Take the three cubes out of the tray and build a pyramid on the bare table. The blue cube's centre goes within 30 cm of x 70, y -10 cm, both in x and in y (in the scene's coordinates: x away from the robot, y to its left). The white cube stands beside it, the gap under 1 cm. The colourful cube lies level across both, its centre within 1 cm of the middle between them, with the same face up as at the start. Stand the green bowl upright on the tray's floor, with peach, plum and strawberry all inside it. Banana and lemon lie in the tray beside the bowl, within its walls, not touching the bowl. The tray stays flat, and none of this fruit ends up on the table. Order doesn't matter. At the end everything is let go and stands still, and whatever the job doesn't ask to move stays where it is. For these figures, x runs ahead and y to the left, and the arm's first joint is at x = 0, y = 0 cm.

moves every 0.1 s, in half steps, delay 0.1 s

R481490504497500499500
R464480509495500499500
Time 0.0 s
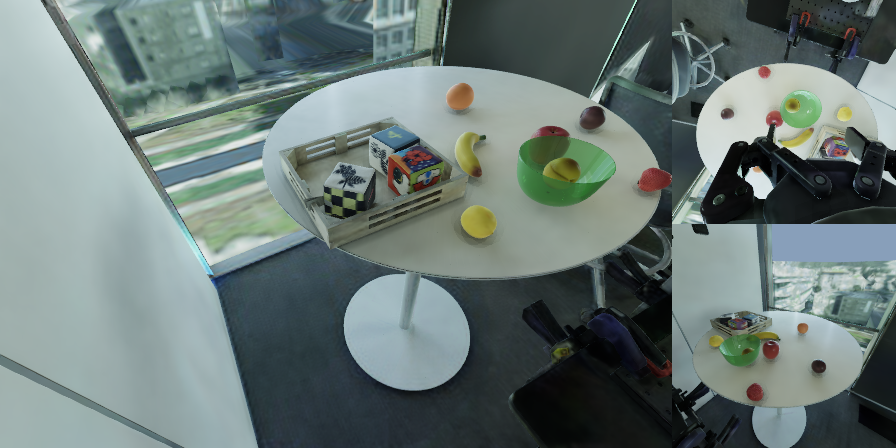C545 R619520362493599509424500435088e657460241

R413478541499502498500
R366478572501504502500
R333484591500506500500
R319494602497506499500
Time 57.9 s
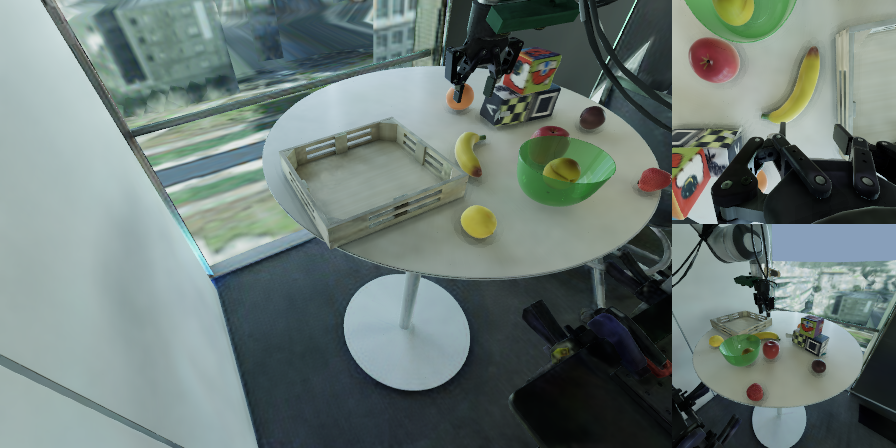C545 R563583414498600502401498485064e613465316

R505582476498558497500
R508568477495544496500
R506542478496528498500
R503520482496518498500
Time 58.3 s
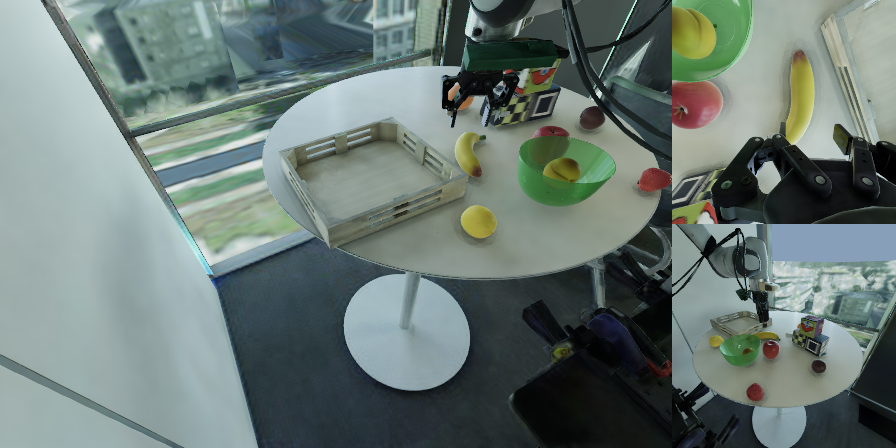C545 R564594412499600501400499508064e610467318

R501506486499510498500
R499500487499508498500
R499498487499506498500
R499498487499506498500
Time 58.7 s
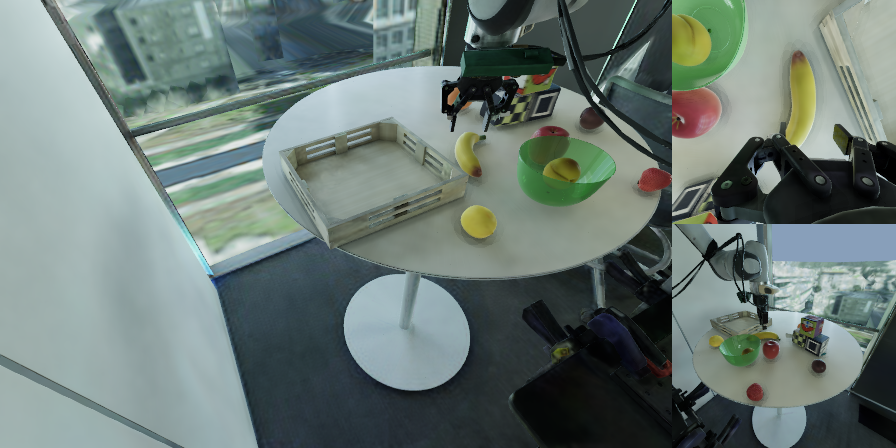C545 R564595412499600500401499511064e609468319

R501498486
R502498487
R504498491
R505496493
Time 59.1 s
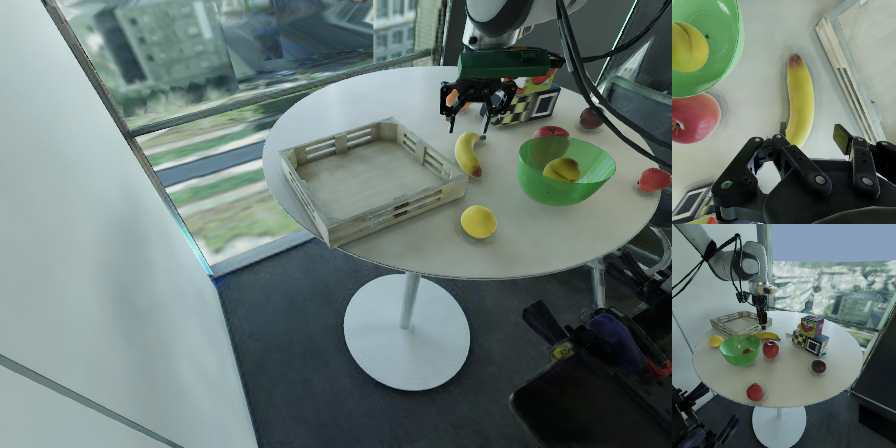C545 R564595411500600500401500513064e609468319

R504494495
R504494495
R502496496
hold
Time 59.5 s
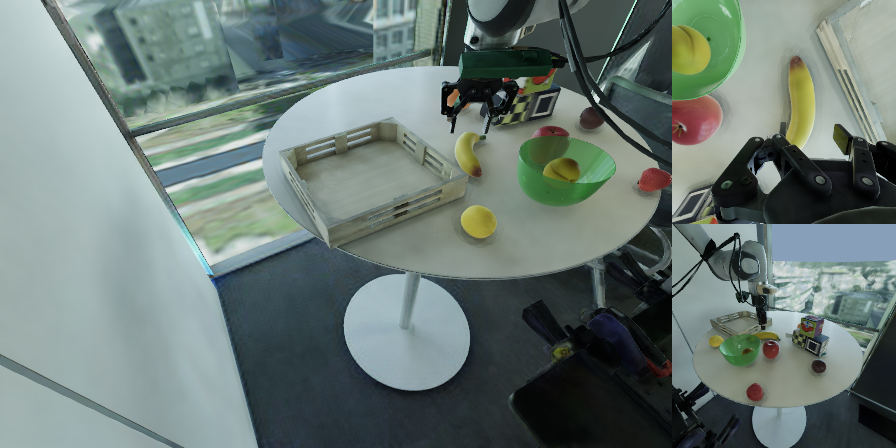C545 R564595410500600500401500513064e609467318

hold
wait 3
R502506511500504500500
R503510517503510501500
R503522521503512501500
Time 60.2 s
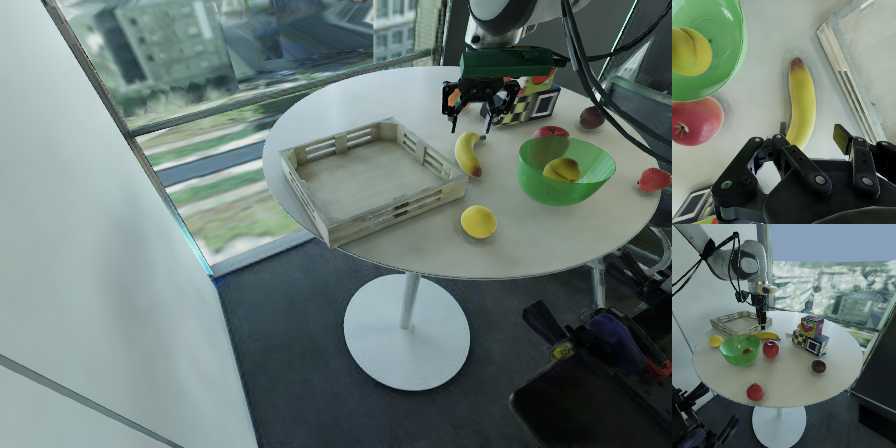C545 R564595410500600500401500514064e609467318

R502534527504512502500
R498550524504508502500
R494562522504504502500
R494572517
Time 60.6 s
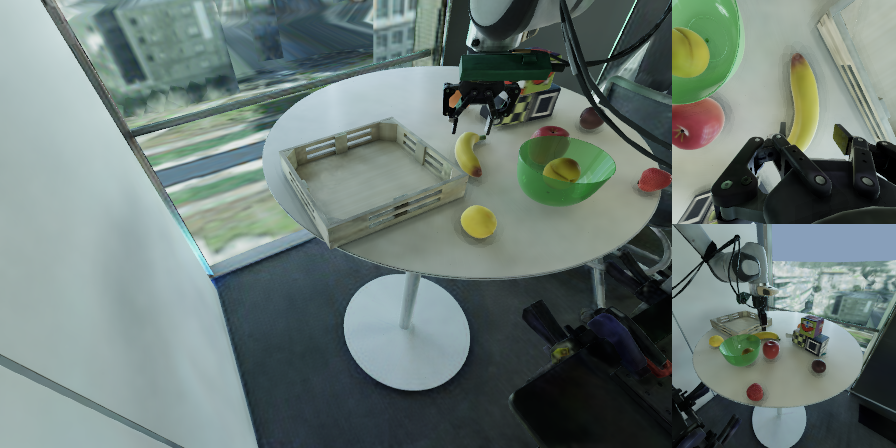C545 R565598411500600501402500518064e608469319

R493576516
R494568510499502503500
R496560505497502502500
R494540506
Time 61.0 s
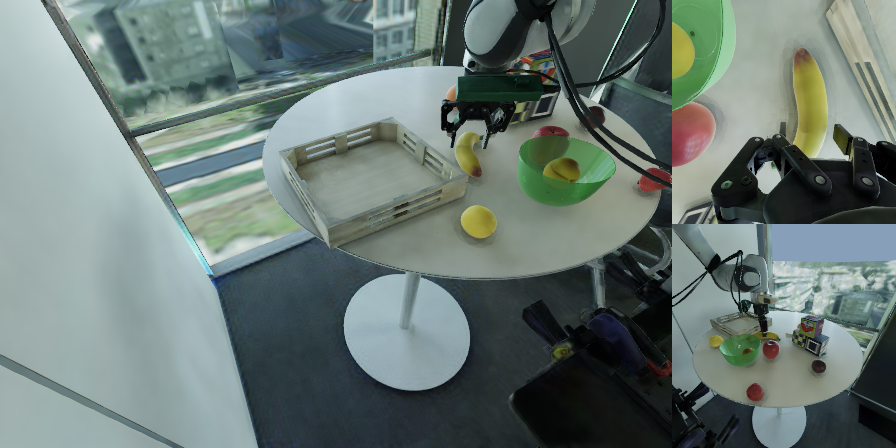C545 R566607411501600500402501518064e606472322

R490526510
R487514514
R486512515
R486512515
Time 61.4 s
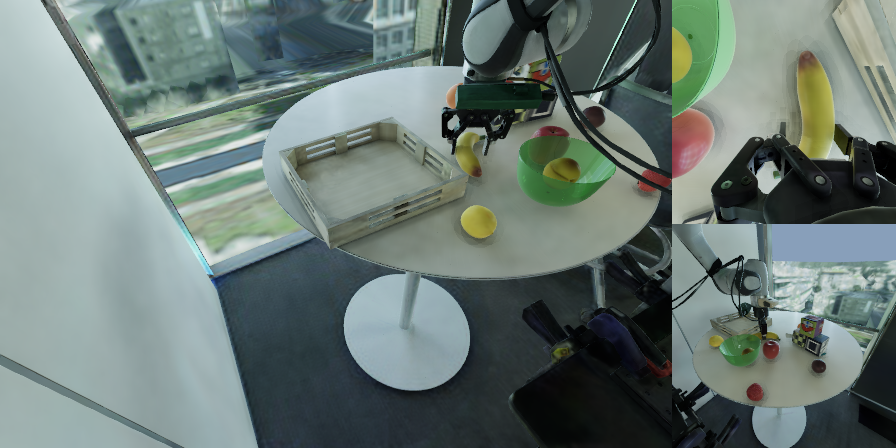C545 R567608410502600499402502519064e605473323

R486510515
R488512516
R494510513
R497508511
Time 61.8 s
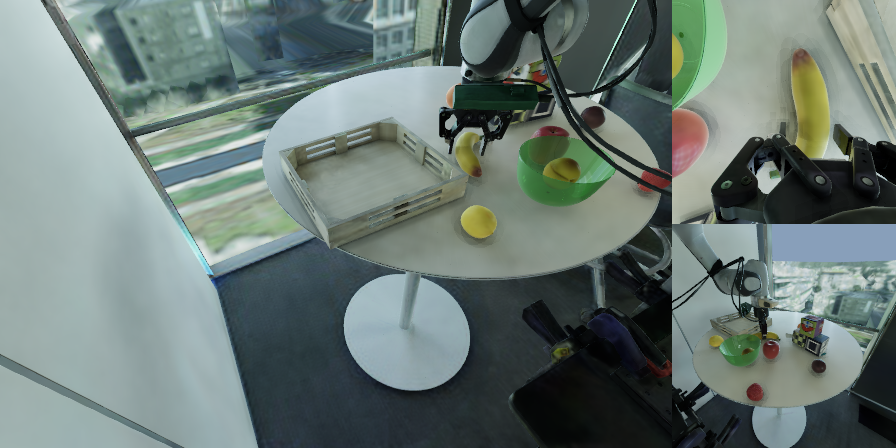C545 R565609411500600500402500520064e605474324

R499504505
hold
hold
R501496497
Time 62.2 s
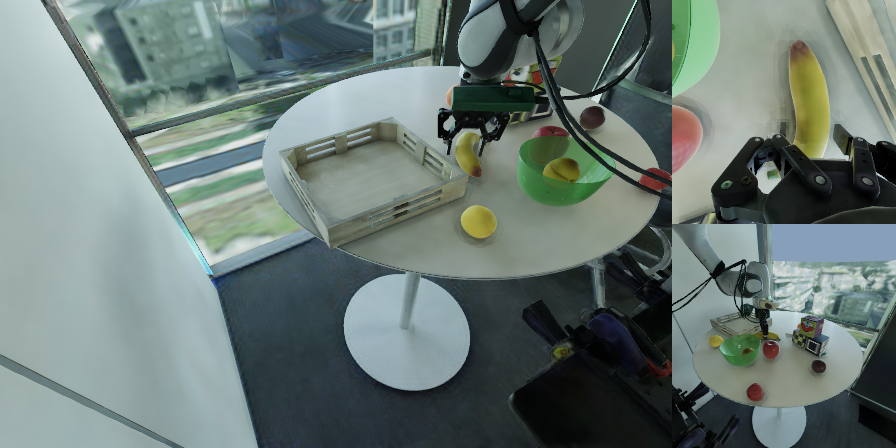C545 R565610412500600500402500519064e605475325

R502496496
R502498496
R502498496
R502498496
R502498496
R502498496
R502496496499500498460
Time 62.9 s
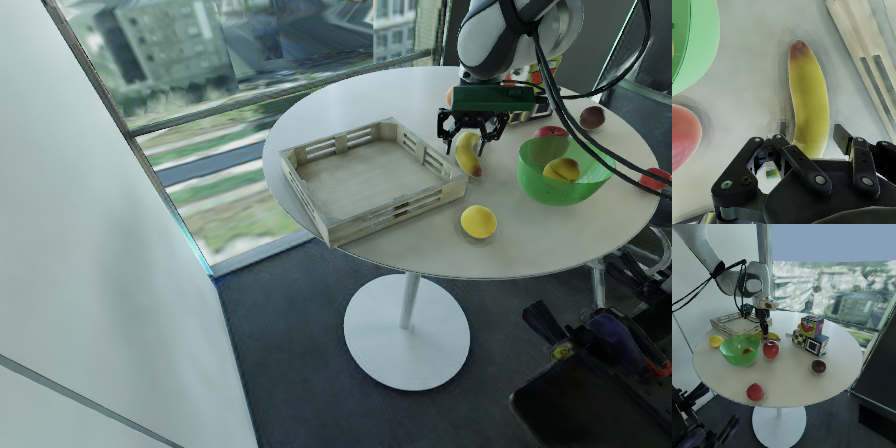C545 R565610413500600500402500519064e605475325

R502496496499500498460
R504496495499500498460
R504494495499500498460
R503494494499500498460
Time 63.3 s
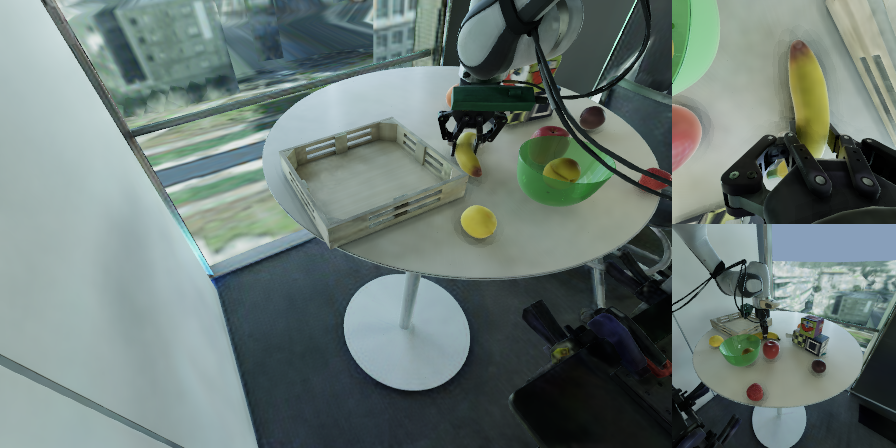C545 R565610413500600500402500519037e605475325

R503494494499500498463
R503464489498496497464
R504434484496490498464
R478398473495474496490
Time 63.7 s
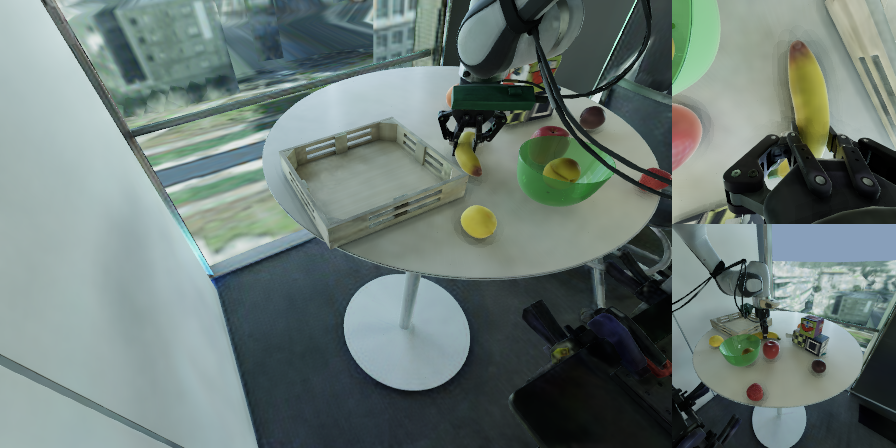C545 R565608412499600500402499518036e606473324

R453372462498462497490
R413380449498452497490
R384398438500448496490
R365434434500446496490
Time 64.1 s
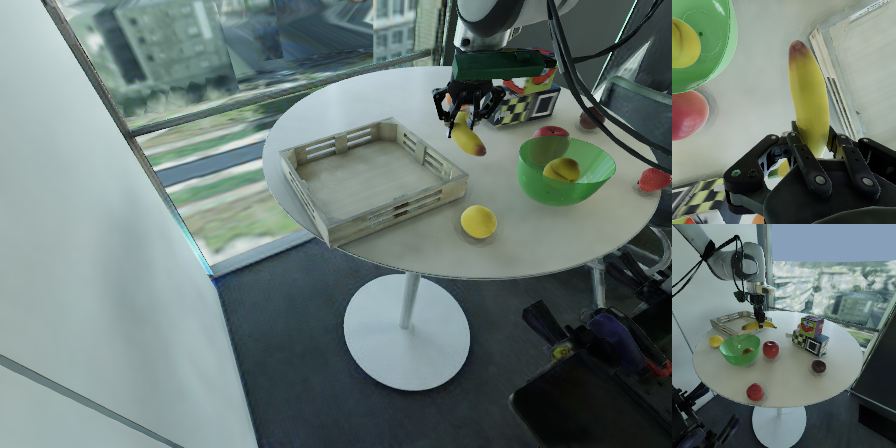C545 R554591406498600498400498497036e607468318

R358464436500446493490
R357488439500446493490
R356500446500446493490
R353512453500446493490
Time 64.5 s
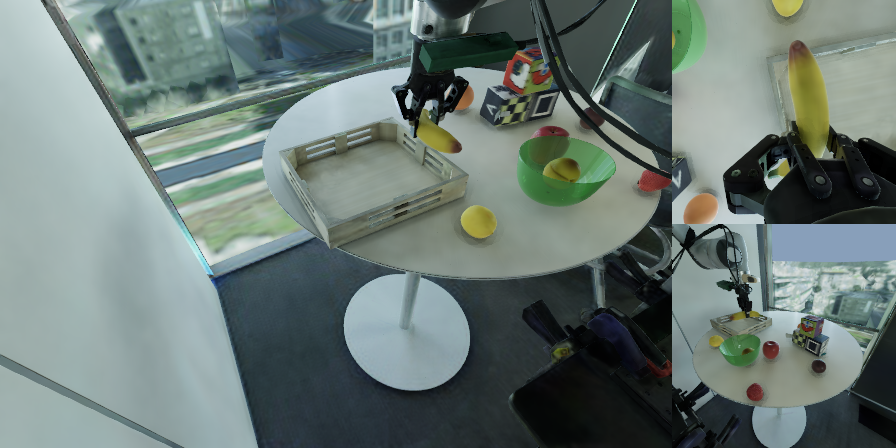C545 R531585394498600498405498470036e603467313

R352520458501446495490
R349536462501446495490
R350548464503446494490
R362572480505450497490
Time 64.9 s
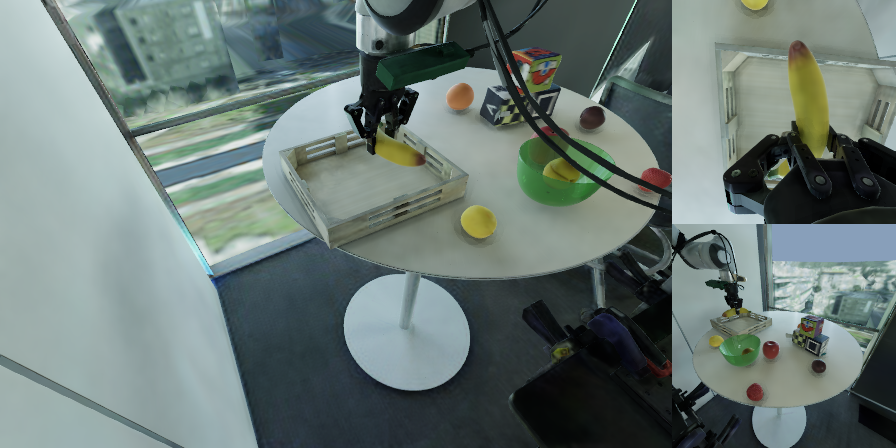C545 R509587383498600498416497446036e595473314

R371590496509454499490
R409598511507462500490
R440598523507470500490
R465582527507482500490
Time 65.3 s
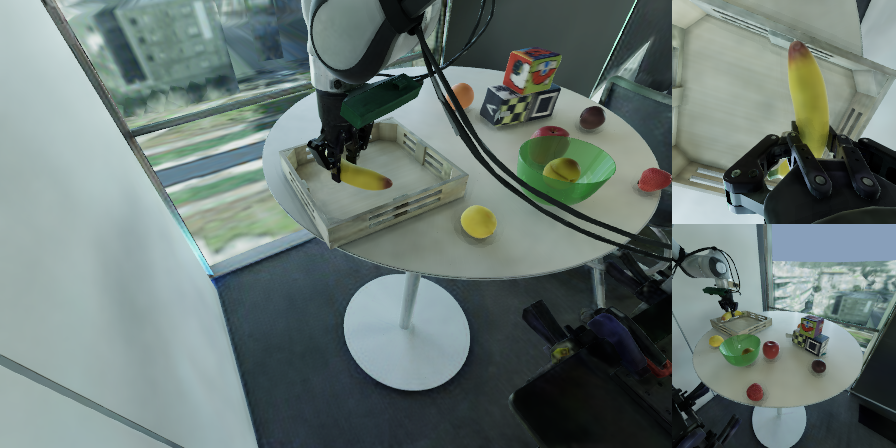C545 R495599379499600498429498429036e587482317

R477562529507490500490
R487546521506494499490
R493536516505496497490
R493526516
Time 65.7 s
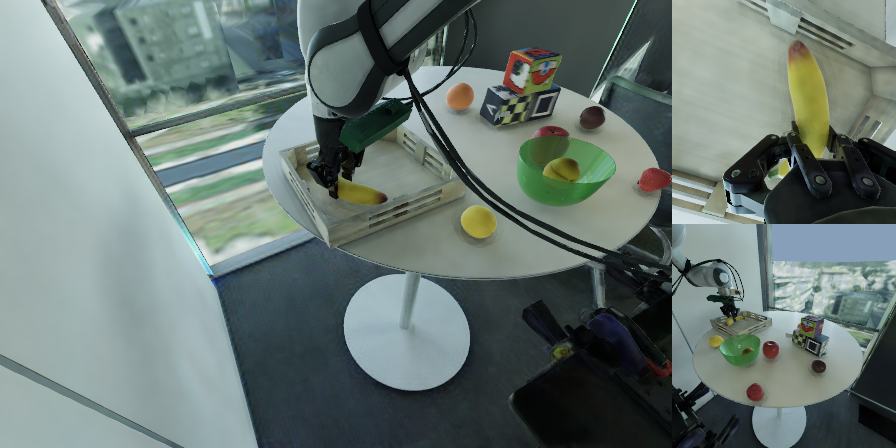C545 R495607379499600498432498427036e584488319

R491518517
R489512518
R489510518
R489510518
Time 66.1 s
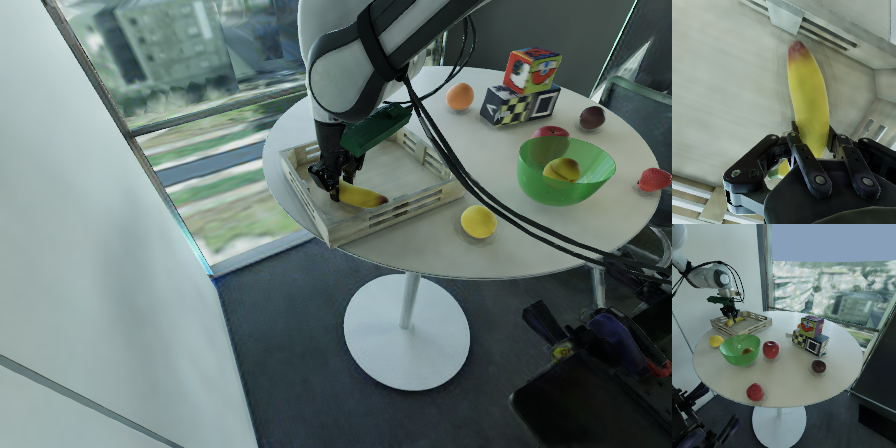C545 R495607380500600498432499427036e583488320

R490510515
R492510509
R494506506
R497502502
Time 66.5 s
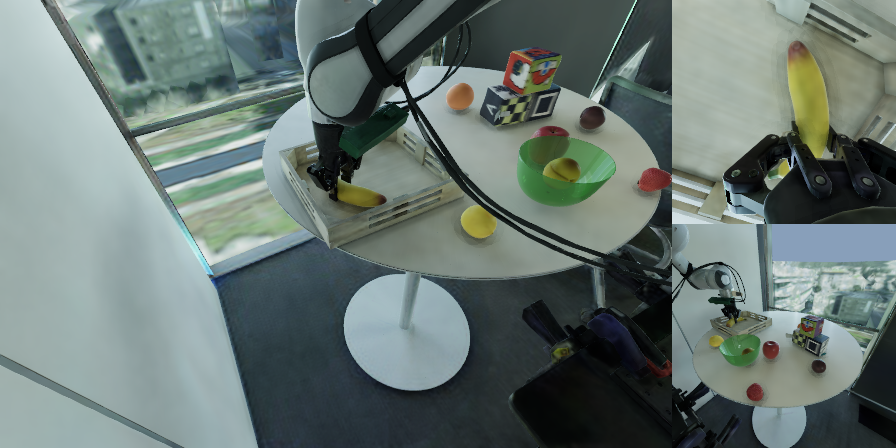C545 R494609382500600500433500426036e583490320

hold
hold
hold
hold
R502500499500502500518
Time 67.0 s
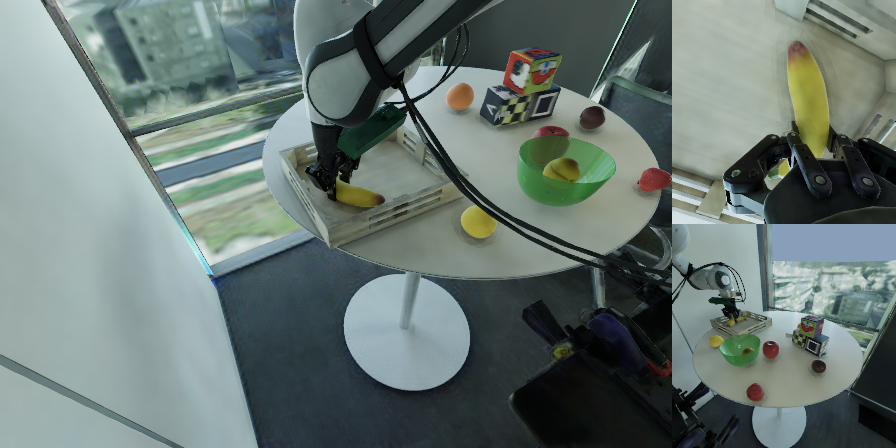C545 R493609382500600500433500426036e582490320

R502502499500502500518
R503500498499500498518
R503498498499500498512
R509472495
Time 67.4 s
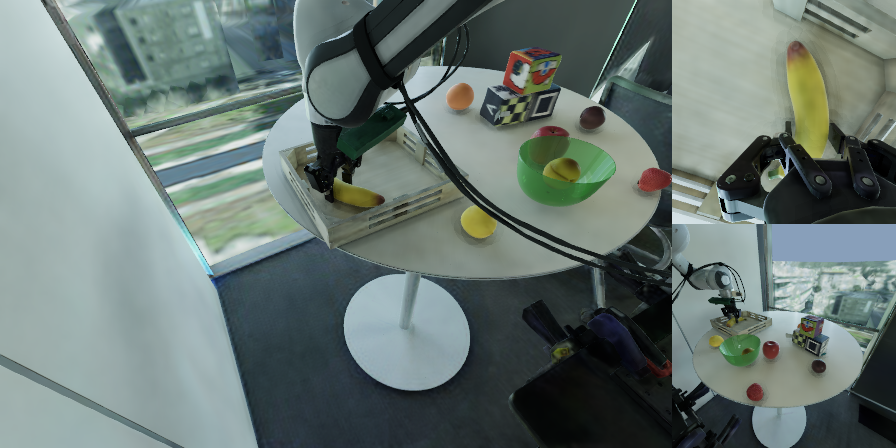C545 R493609382500600500432500426054e582490320

R512446493495500496500
R530412488499500498529
R550384478500500500529
R595392457500498500527
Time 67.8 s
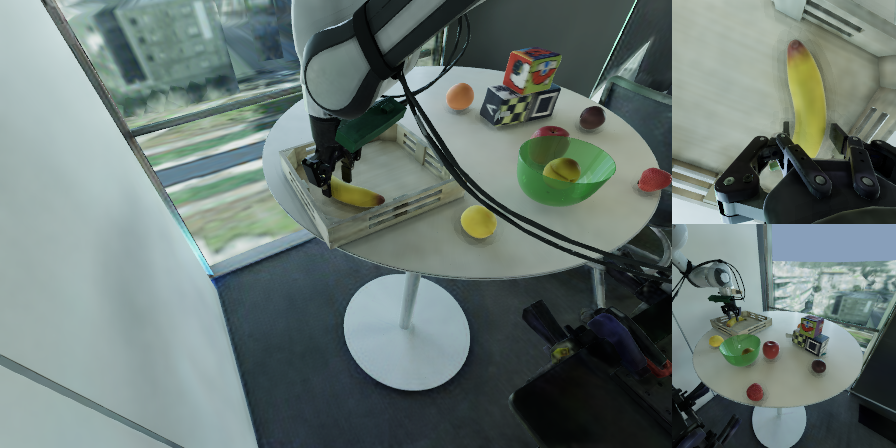C545 R492602383498600502432500426066e585486318

R641410436497498499517
R675442418496498498508
R690464409
R695478402497494502500
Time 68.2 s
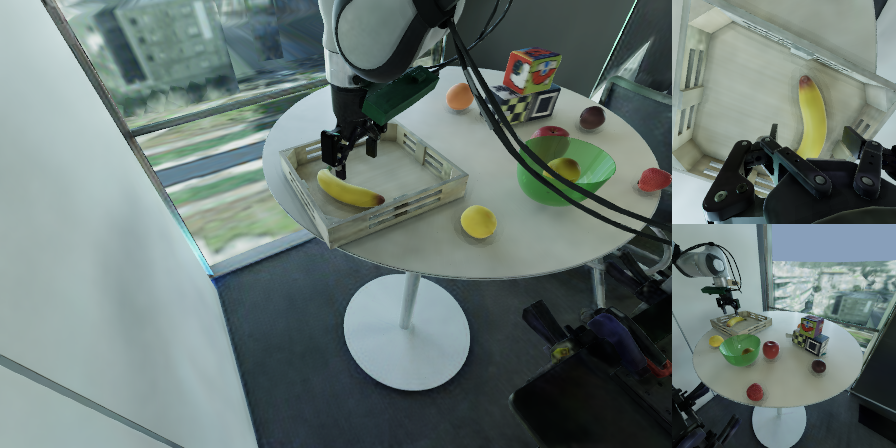C545 R509592377500600503431502427083e595472312

R695484398497492502500
R689486399495492503500
R682486400496494505500
R662486412496494505500
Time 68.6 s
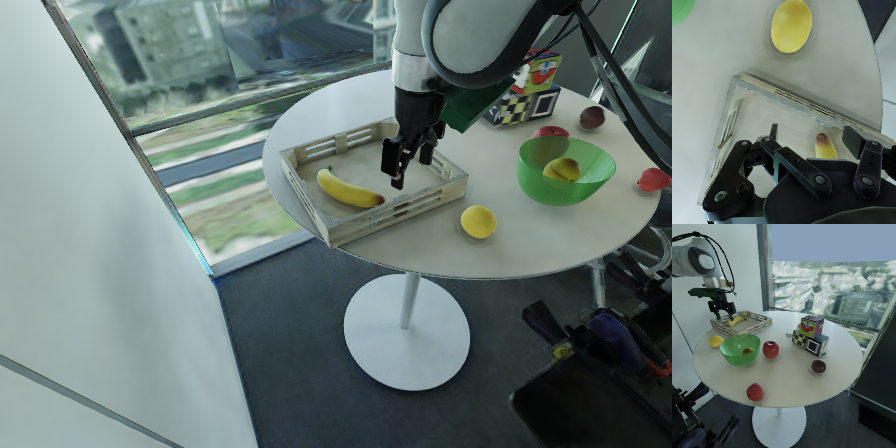C545 R533592367501600502432502427083e608460303

R644486422498494504500
R614494433497494502500
R589504442497494502500
R558504457497494502500
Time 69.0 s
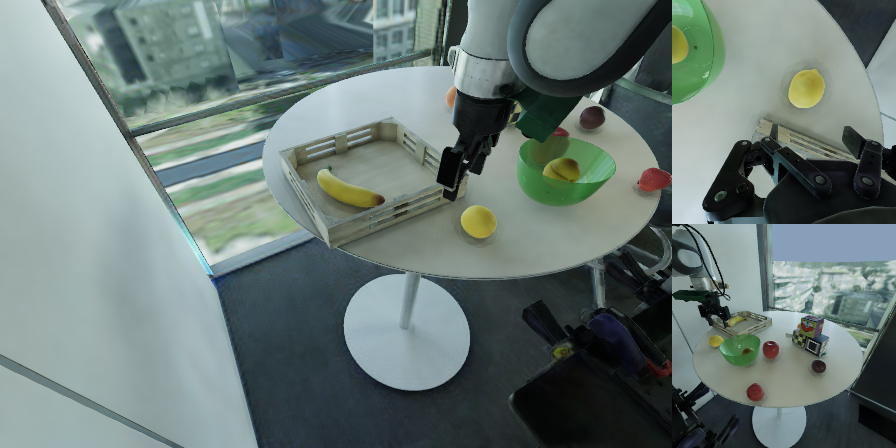C545 R550592359501600502433502426083e617455295

R536502470497496502500
R522496483498496504500
R516494488498496504500
R515494489498496504500
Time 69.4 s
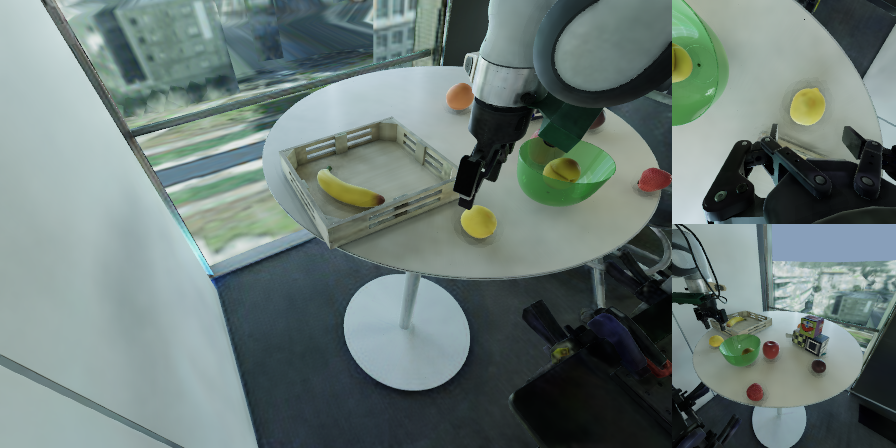C545 R553593356502600501433502426083e619453293

R515494489498496504500
R513494490
R509494492
R503496494
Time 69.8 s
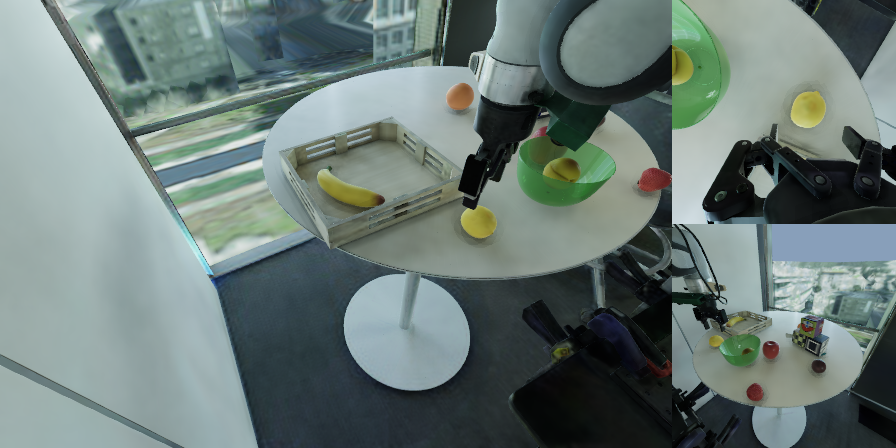C545 R555593356500600500434500425083e620453292

R499498494
R496500498
R496502500
R497502502
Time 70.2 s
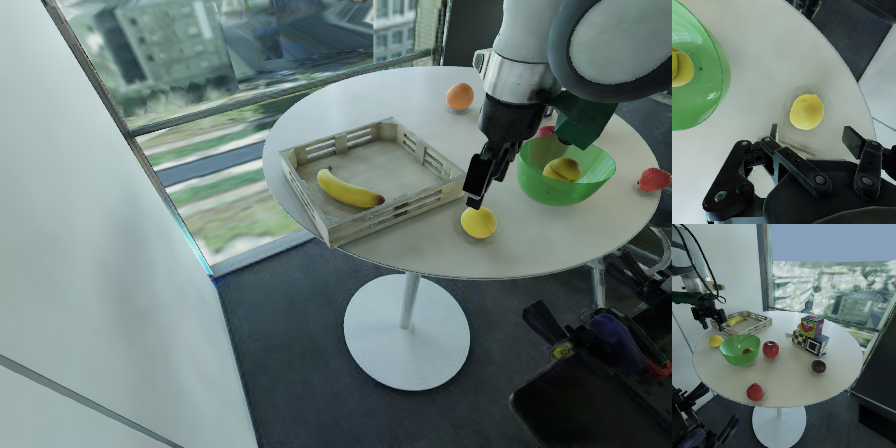C545 R555592355500600500434500425083e621453291

R498502504
R498502504
R497502502
R497502502
R497502502
R497502502
R496514500501500502500
R495524496502500503500
R497546495
R500566493
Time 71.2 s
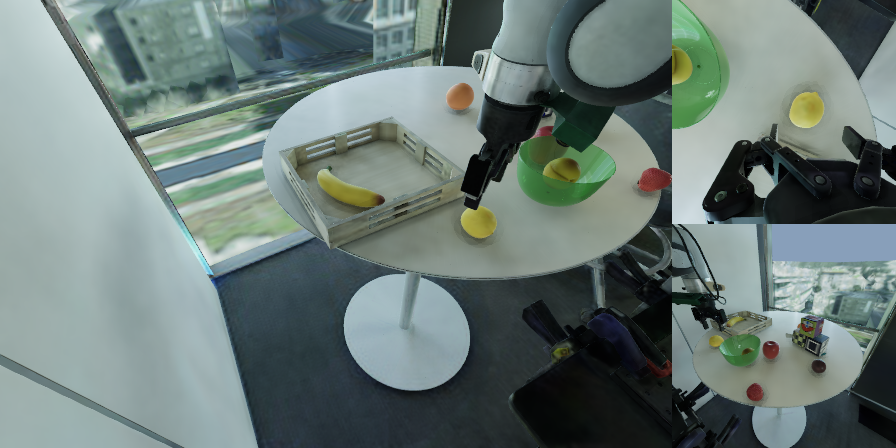C545 R554594355498600501434500425083e620453292

R501578495
R502582496
R506572494498500497500
R509562492
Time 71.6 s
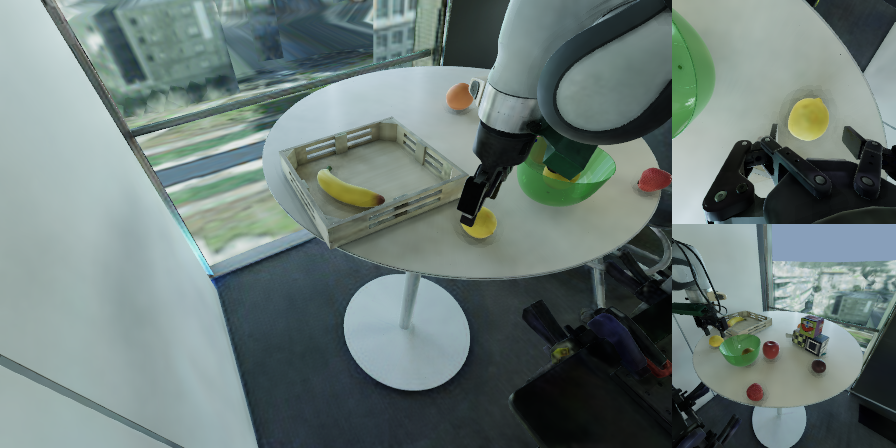C545 R554604354498600501434499425083e616456297

R509540495
R506522499
R505508501
R504502502
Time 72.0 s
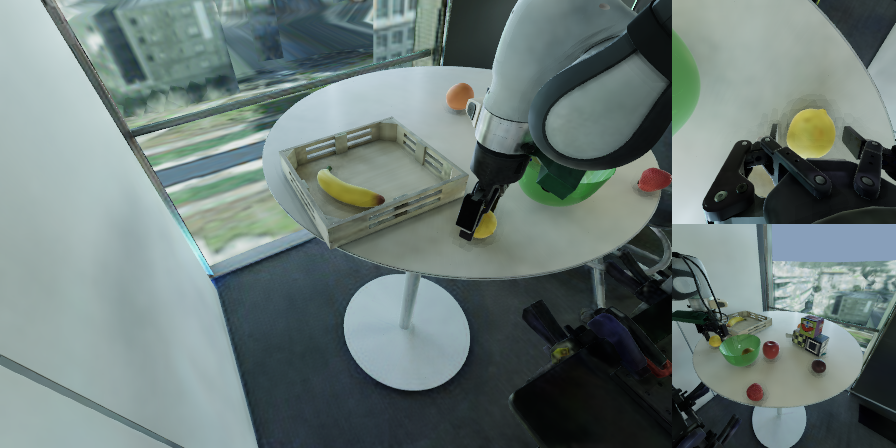C545 R555609353499600500434499425083e613457301

R504500502
R504500502
hold
hold
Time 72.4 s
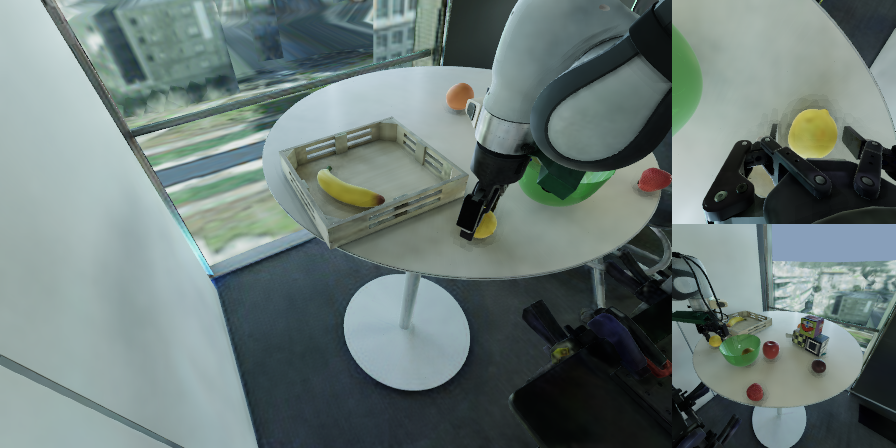C545 R555609353499600500435500424083e613457301

hold
hold
hold
hold
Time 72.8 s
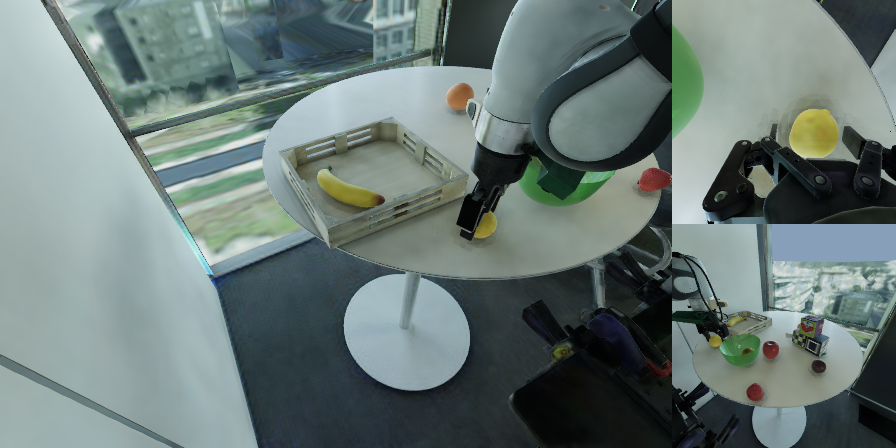C545 R555609353499600501434500425083e613457301

hold
hold
hold
R502500499499500498460
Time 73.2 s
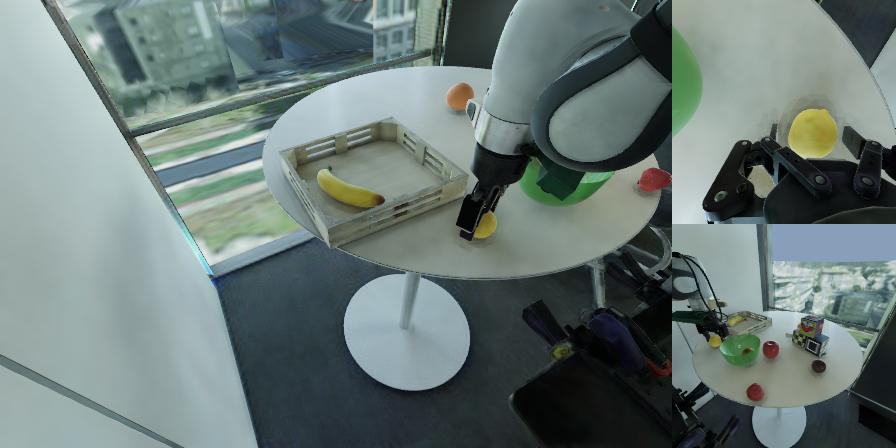C545 R555609353499600501434500425083e612457301

R502500499499500498460
R501500497499500498460
R502498496497500499460
R503498498497500499460
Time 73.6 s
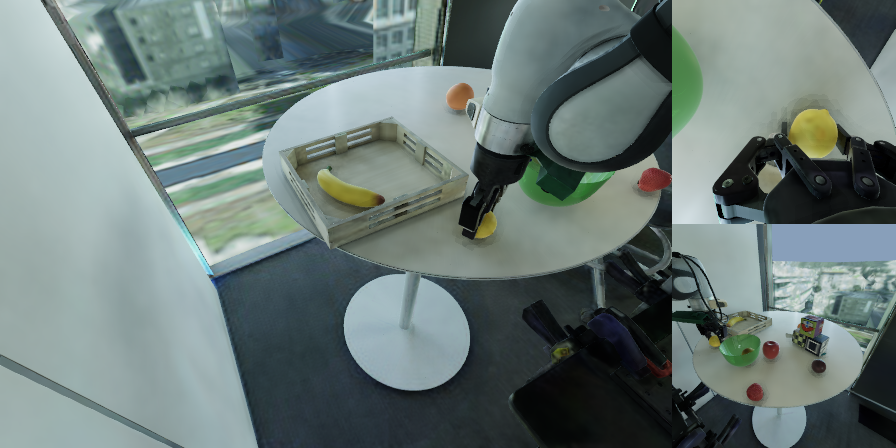C545 R555609353499600501434500425053e612457301

R503498498497500499460
R506470494496500498460
R509442492495500496460
R501396502495500496460
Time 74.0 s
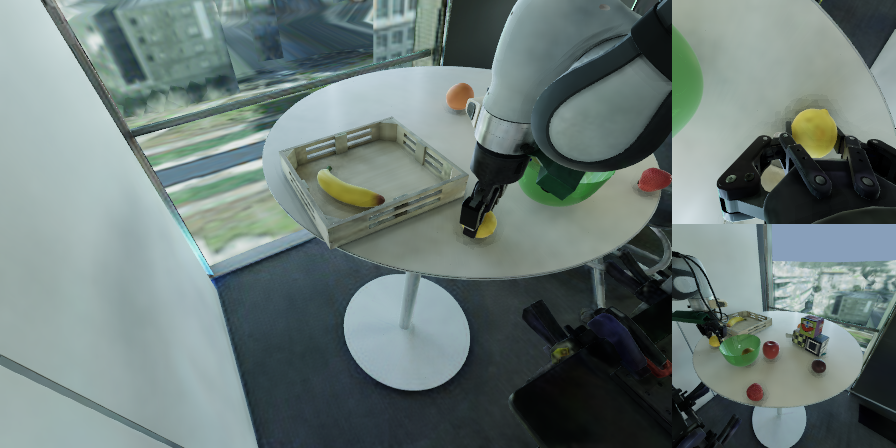C545 R555608353500600500434500425051e614456299

R492354514
R468344544
R450350566
R431398593
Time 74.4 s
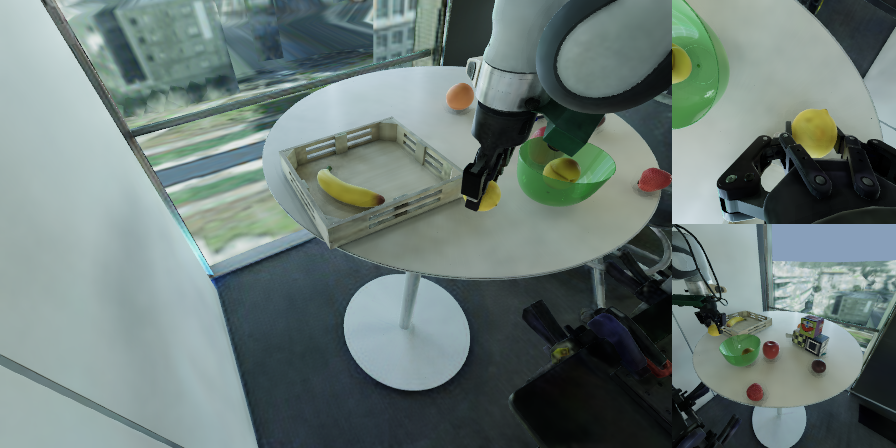C545 R552589358501600502434502425051e619454294

R417446612493500500490
R406512625494498501490
R397564635496496505490
R416608611497494502490
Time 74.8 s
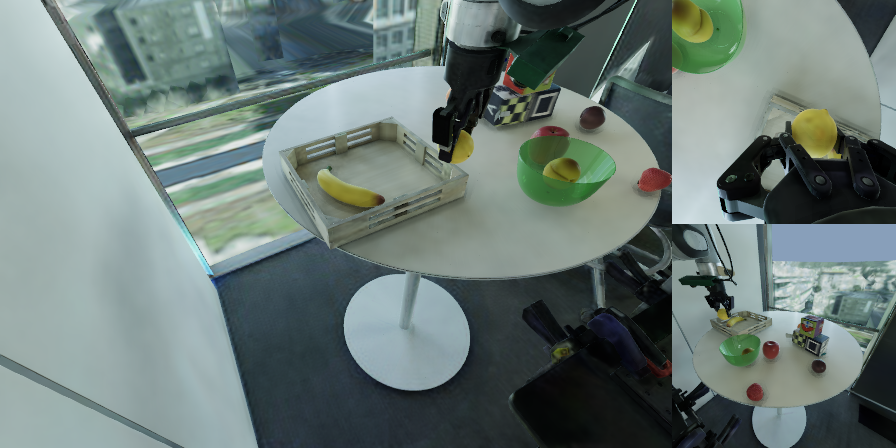C545 R541581374499600503432502426051e615457299

R434628586497494502490
R457620557497494502490
R471600538498494501490
R481568527498494501490
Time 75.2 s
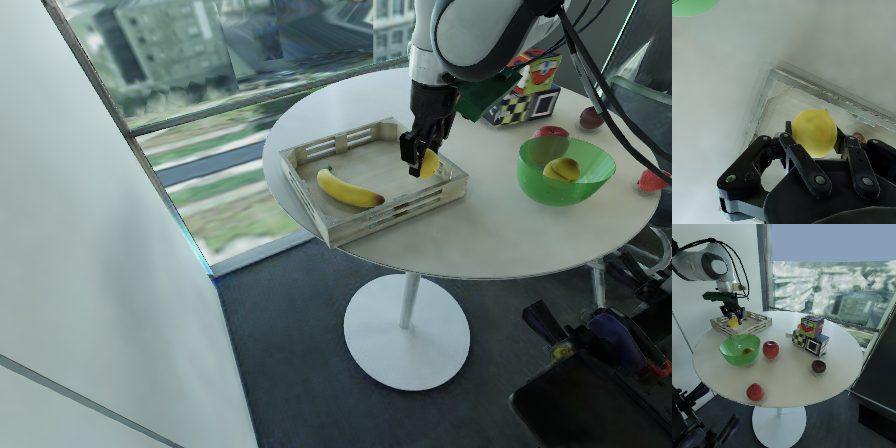C545 R534600382500600502432501427051e604466311

R486544520499494503490
R492528514498494501490
R498524508497494499490
R498516508497494499490
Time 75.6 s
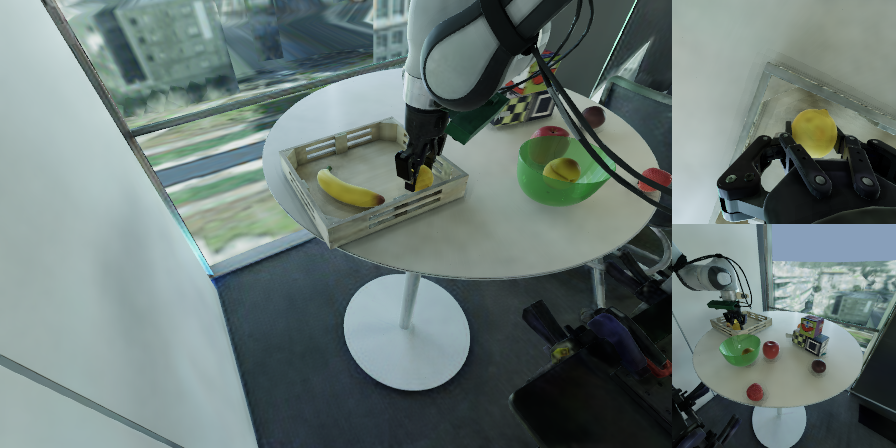C545 R534606383500600501432501426051e601470315

R496510509498494501490
R493504511
R493500511
R493500511
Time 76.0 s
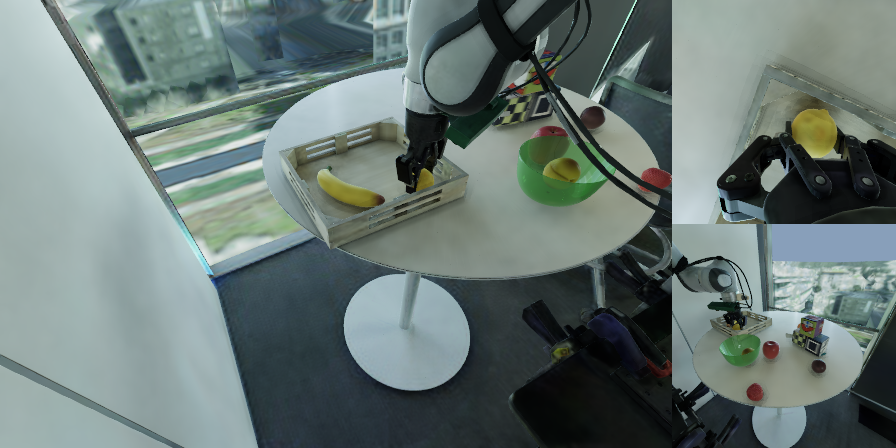C545 R534607382501600500432501426051e600470316

R493500511
R494502510
R497502506
R498502504
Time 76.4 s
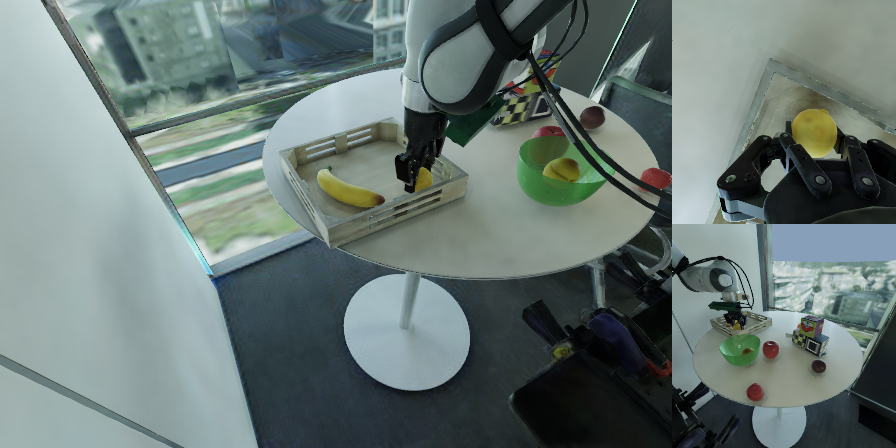C545 R534607384500600501434501425051e600471316

hold
R497500495
R496500493
R499500494
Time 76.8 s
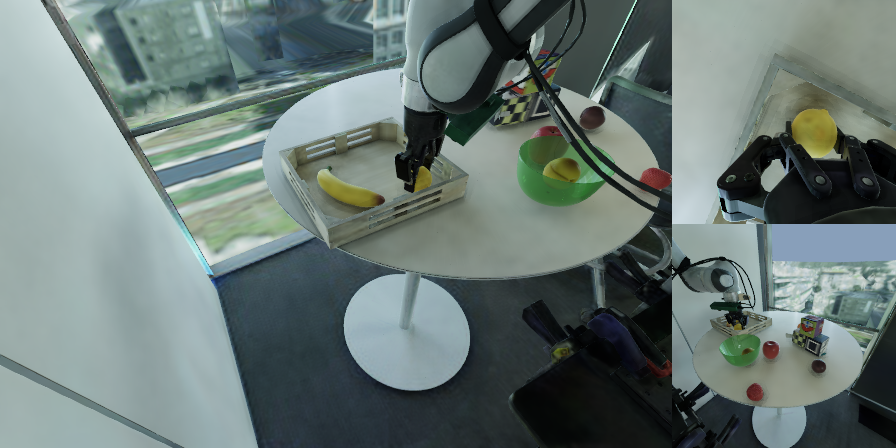C545 R533607384500600501435501424051e600471317

R499500494
R500500496
R500500496
R501500497
hold
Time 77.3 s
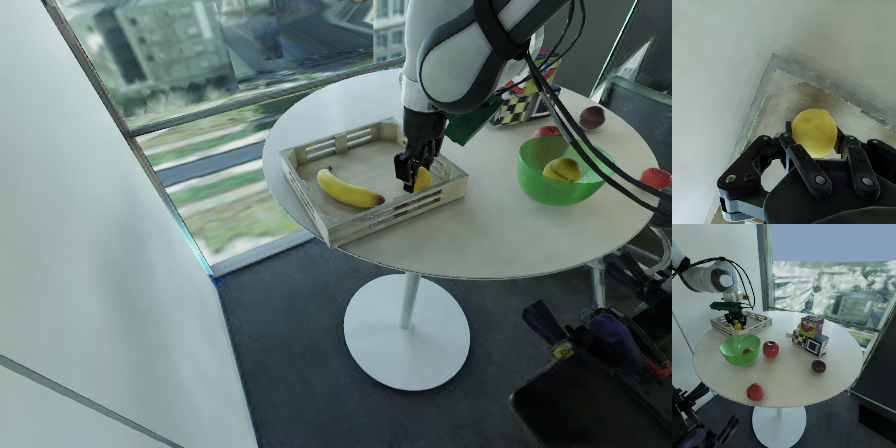C545 R533607384500600501434500425051e600471317

R501500497499500498529
R501502497500500500529
R502500496499500498529
R504498495499500498522
